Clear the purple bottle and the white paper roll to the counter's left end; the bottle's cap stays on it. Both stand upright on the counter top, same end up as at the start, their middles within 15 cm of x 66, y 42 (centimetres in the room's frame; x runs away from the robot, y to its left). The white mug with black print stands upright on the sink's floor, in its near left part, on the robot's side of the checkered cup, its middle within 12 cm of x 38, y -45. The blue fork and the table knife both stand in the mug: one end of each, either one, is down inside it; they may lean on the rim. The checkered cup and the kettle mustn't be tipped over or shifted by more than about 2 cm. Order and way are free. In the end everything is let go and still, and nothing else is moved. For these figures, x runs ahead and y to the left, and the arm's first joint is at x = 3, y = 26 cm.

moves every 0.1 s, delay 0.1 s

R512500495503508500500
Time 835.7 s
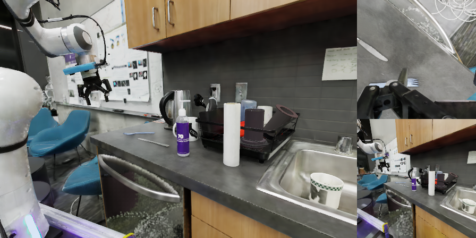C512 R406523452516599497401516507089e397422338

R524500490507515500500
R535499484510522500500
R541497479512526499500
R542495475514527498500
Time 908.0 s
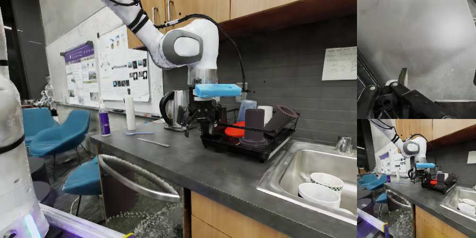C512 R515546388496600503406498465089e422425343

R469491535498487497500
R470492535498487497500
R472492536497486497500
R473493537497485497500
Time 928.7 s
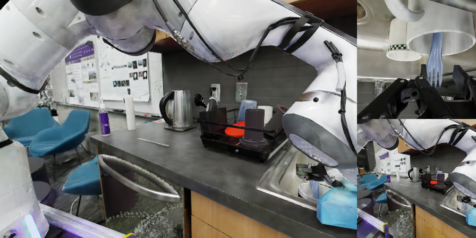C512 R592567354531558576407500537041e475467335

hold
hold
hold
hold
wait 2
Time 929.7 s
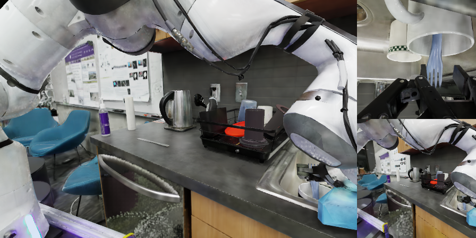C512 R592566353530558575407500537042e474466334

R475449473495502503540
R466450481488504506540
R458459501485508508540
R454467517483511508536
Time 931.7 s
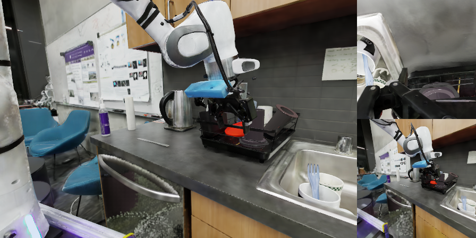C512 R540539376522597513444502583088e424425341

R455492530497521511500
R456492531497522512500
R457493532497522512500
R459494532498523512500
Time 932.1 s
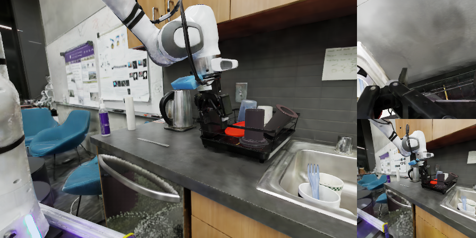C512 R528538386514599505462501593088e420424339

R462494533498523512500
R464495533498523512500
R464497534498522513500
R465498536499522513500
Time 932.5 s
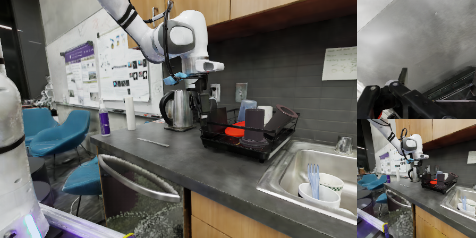C512 R516537395504600500483500599088e418424340

R465501538501522514500
R466503541502522515500
R467506542502521515500
R467507543502521515500
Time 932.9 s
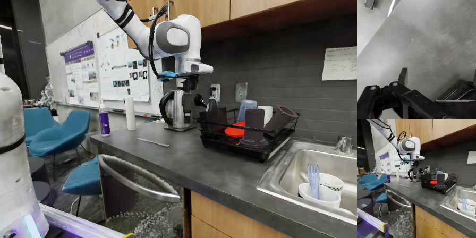C512 R505537404493600501504500600088e418424342

R468509544503520515500
R468509544503520516500
R468509544504520516500
R468510544504519516500
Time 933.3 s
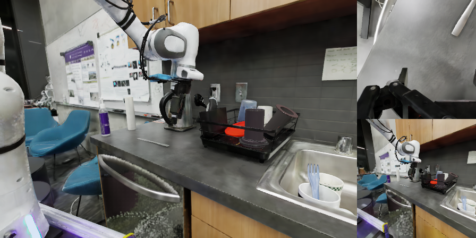C512 R495540415482598505523499597088e419425346

R468510545505519515500
R469511545506519515500
R478507534505514512500
R481508531505513510500
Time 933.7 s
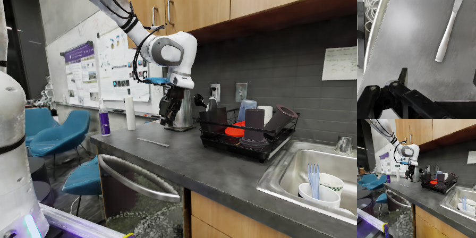C512 R486543426471595513540499592088e420426350

R484509528505513509500
R484509528505513509500
R487509524504511507500
R490511520504510506500
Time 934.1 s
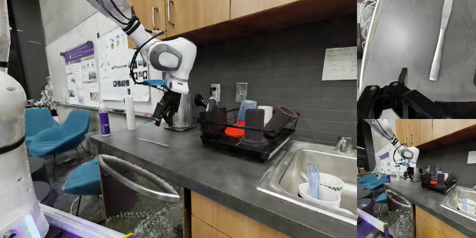C512 R481545432465592520549500587088e421427352

R492512517504510505500
R493512514505510505500
R493512513504509505500
R494511512504508504500
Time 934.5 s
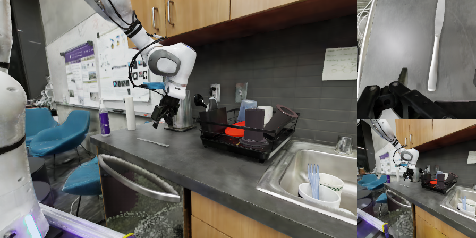C512 R478548435463590524556500583088e422427354

R494510512504508504500
R495510512504508504500
R495508510503507503500
R497506508503505502500
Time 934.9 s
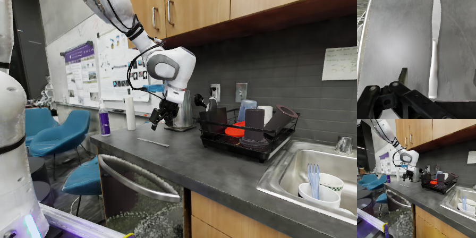C512 R477550437462588528560501580088e423428355

R498504507502504502500
R498502507502503501500
R499502507502503501500
R499502507502503501500
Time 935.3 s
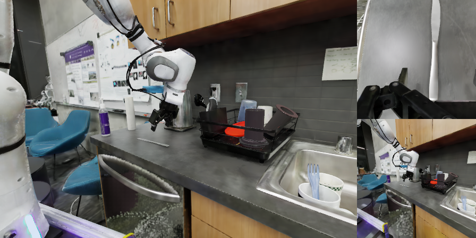C512 R477551438461587529561501579088e423428355

R499502505502502501500
R499502503
hold
hold
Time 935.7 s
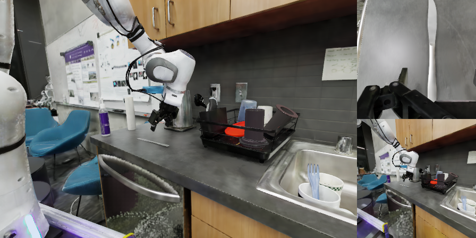C512 R476551439461587532563500577088e423428356

hold
hold
hold
hold
hold
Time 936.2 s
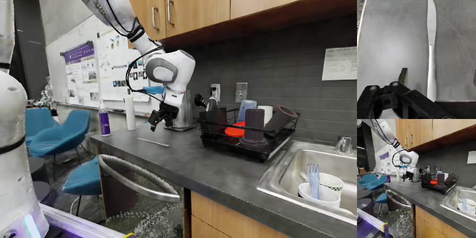C512 R476552439461587532564500577088e423428356

hold
hold
hold
R500515499496501496460
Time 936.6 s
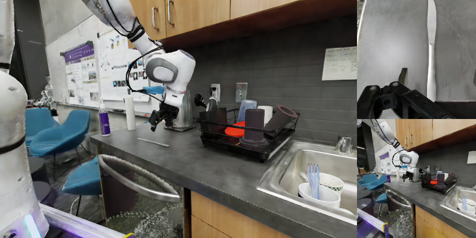C512 R476552439461587532563500578088e423428356

R500530497492501492460
R500539496490502489460
R499539496489501491464
R499533497491502493473
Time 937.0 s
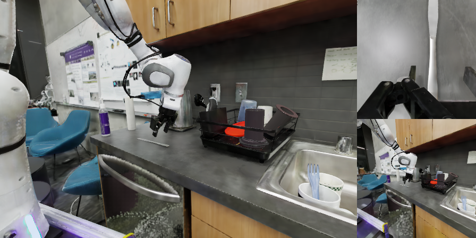C512 R476558439468590529563498577063e423429358

R501523498493502495482
R502516498494502497491
R502510499495501498500
R502506499496501498500
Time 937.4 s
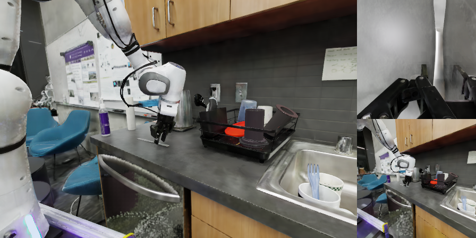C512 R476566438472593525564499577040e424431362

R502505500497501498500
R501505501497501499500
R500505501497501499500
R500504501497501499500
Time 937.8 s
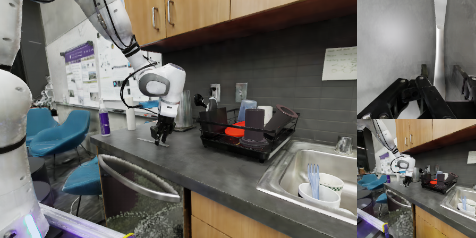C512 R476567438473593524564499577040e424431362

R501503501497501499500
R501502501497501499500
hold
hold
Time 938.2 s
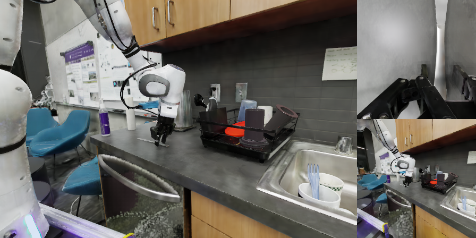C512 R476567438473593524564499577040e424431363

R500501501498501499460
R501501501499501500460
R502501500499501500462
R502501498500500500471
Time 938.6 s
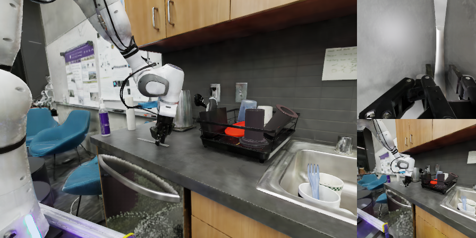C512 R476567438474594522564500577024e424431363

R502502499500500500480
R501502499500500500485
R501502499500500500485
R501502499500500500485
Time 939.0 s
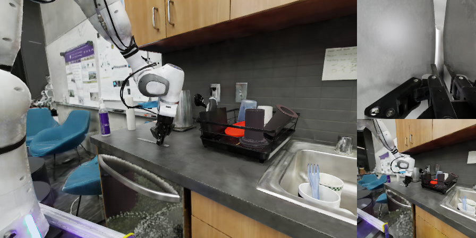C512 R476567438474594522565500576015e424431363

R501502499
R501502499
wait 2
R500494500
R500487500
R500473500
R500460500
R498460501
R495464500
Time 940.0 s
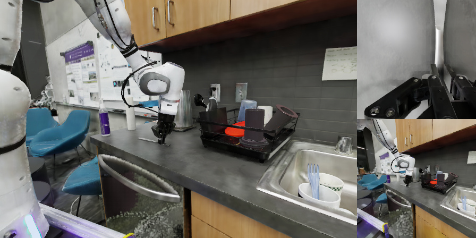C512 R478565438476595521564500577015e424431362

R493473498
R492480497
R492484497
R493486498
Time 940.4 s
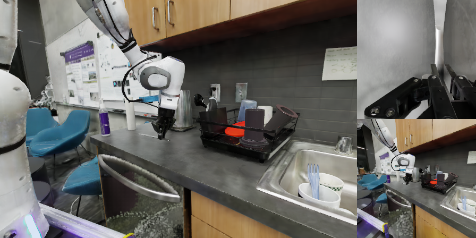C512 R478561439475594522564499576015e423429359

R494489498
R496493499
R496498499
R497502500
